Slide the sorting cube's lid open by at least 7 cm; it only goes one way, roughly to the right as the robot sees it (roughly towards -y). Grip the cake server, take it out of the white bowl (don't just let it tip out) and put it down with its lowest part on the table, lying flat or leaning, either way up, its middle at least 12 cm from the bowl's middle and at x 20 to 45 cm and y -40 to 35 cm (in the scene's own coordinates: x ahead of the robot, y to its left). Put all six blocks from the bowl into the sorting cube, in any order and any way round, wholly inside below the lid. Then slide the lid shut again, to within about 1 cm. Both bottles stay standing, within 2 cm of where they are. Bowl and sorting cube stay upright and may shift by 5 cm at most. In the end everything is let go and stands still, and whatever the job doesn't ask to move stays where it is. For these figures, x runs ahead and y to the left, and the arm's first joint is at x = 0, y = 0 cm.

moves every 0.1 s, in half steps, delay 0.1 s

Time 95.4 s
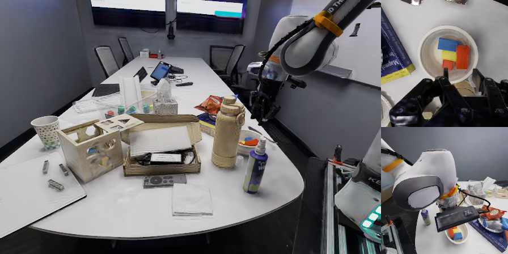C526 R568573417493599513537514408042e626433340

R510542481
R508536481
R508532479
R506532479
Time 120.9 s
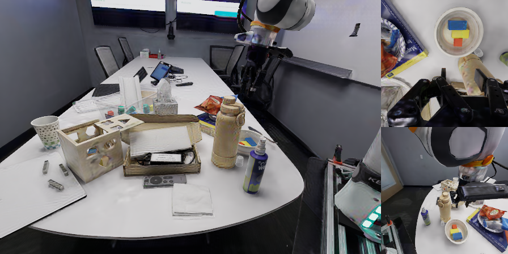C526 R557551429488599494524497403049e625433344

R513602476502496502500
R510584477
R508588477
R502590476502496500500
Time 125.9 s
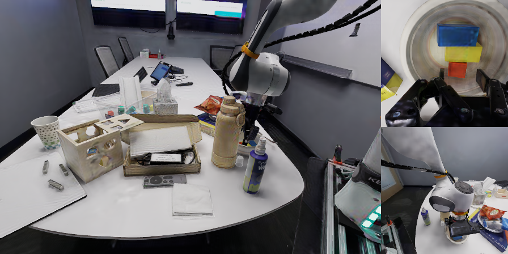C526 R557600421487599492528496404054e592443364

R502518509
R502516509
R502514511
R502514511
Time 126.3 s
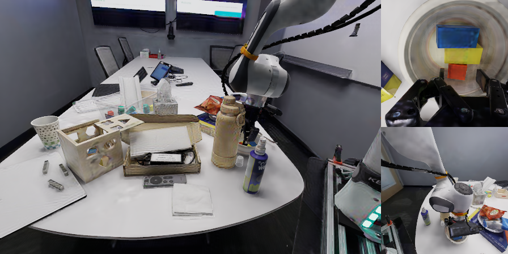C526 R557601420487599493528497404054e591443365

R502514511
R502514511
R501512508
R498510510
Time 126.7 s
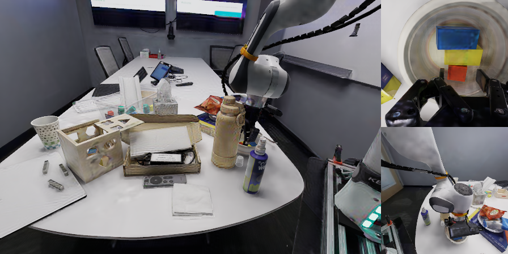C526 R558602421487599493528497404054e591444365

R497506508
R497502506
R497500504
hold
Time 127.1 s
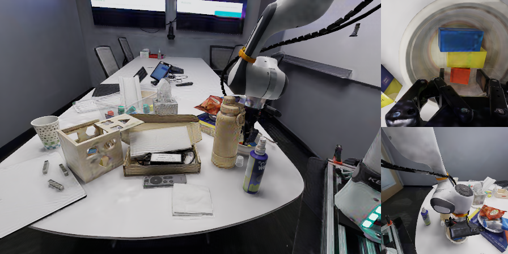C526 R558603422488599493528497404054e589445366

hold
hold
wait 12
R500498498500500500460
R500498498500500500460
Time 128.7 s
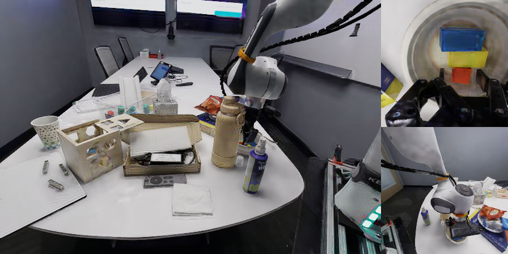C526 R558603422488599493528497404052e589445366

R500498498500500500460
R500498498500500500460
R500498498500500500469
R500498498500500500470
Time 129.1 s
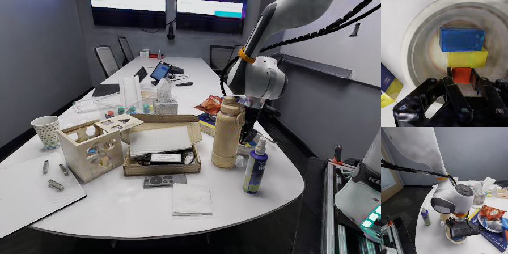C526 R558603422488599493528497404030e589445366

R500498498500500500470
R500498498500500500470
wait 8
R507474495
R514448492
R515422497
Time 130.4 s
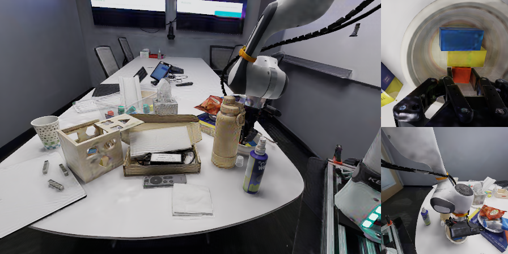C526 R558602422488599493528497404030e591444365

R511404498
R504382501
R501368504
R499352508500506502490
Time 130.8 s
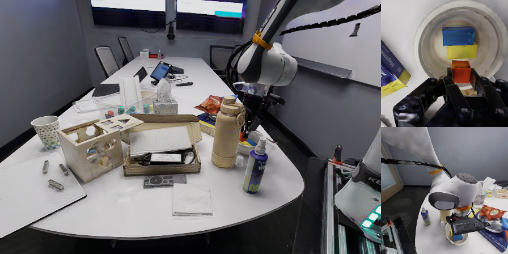C526 R559589424489599494530497405030e602438359

R498344510502506502490
R497340514502506502490
R498338520502506502490
R492340523502506500490
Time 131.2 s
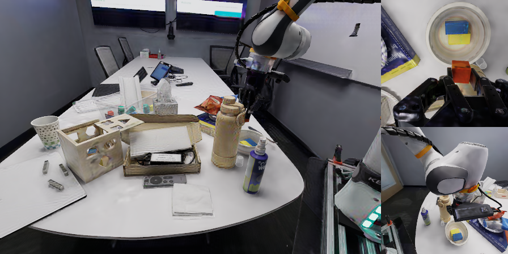C526 R558568425487599495529499404030e619434349

R482342523502506498490
R453358514503506496490
R428372507505506495490
R414410501505508495490
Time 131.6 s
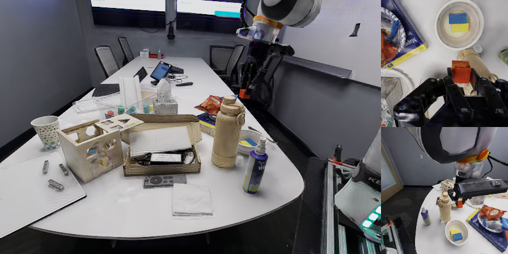C526 R553544426484599496528501404030e630434340

R409442496507508493490
R408466491507508493490
R431484498503508492490
R429496499503506494490
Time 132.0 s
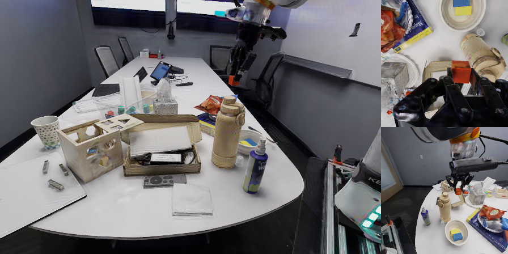C526 R541534423483599500527505404030e630434338

R421504500505506495490
R407508495505508495490
R419508499505506495490
R413510500505506497490
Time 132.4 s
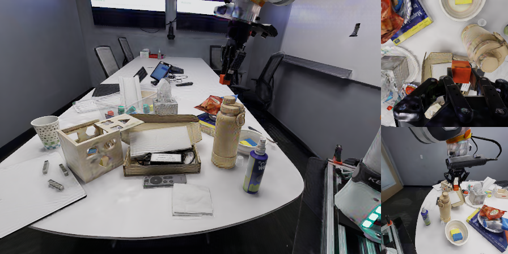C526 R531533419484599502525506403030e626433340

R408512501507506497490
R397512497507508497490
R414512501507506497490
R411514500507506497490
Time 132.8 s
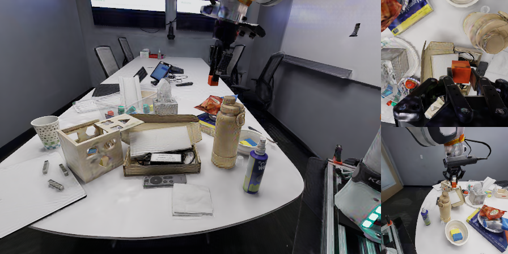C526 R521534416484599504524508403030e621433342

R406516501507506497490
R395516497506506499490
R413514500506506499490
R409516500506506499490
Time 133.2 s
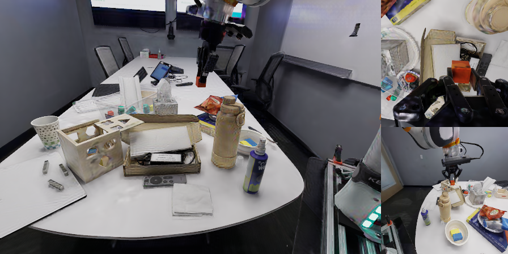C526 R510535413484598506523510403030e615434344

R405516497507506497490
R394516493506506499490
R409514498506506499490
R405518497506506499490
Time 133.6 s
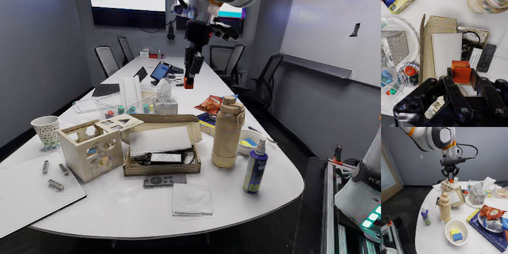C526 R499535409484598508522512403030e608434346

R401518496506506499490
R390518492506506499490
R407518495504506499490
R403520495506506499490
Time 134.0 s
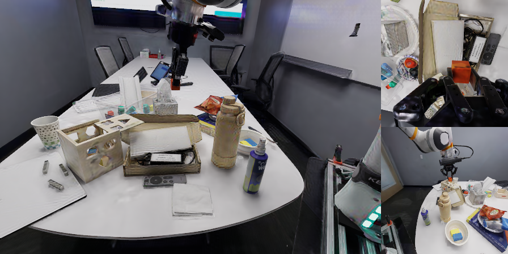C526 R489536406483598511521514403030e601436348

R399520494506506499490
R388520490506506499490
R406518493504506499490
R404522493504506499490
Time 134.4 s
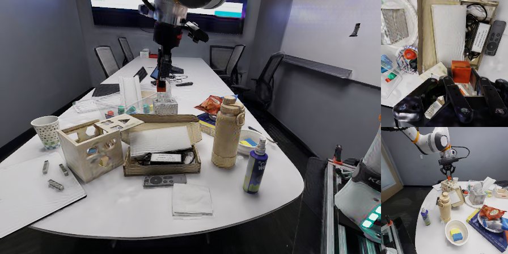C526 R477537403483598513520517403030e594438349

R402522492507506497490
R393522486507506497490
R412520490505506497490
R409524487505508497490
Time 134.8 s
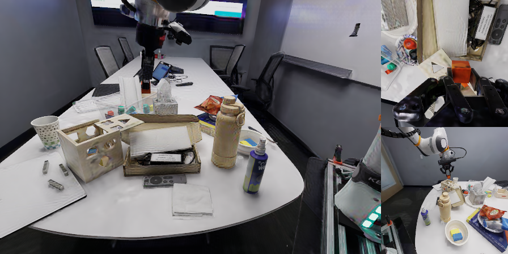C526 R466538400482597516519519404030e586442351

R406526489507508497490
R395526485507508497490
R413526488505506497490
R410534490505506495490
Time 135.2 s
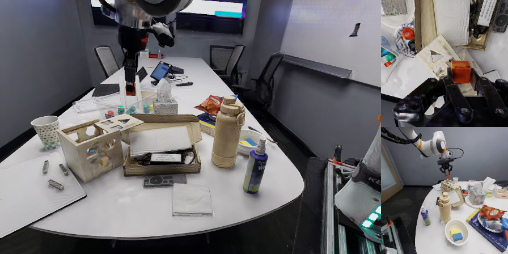C526 R455539397481597518518521404030e578446351

R408540491507508495490
R399546488507508497490
R414542490507506497490
R416552491505506497490
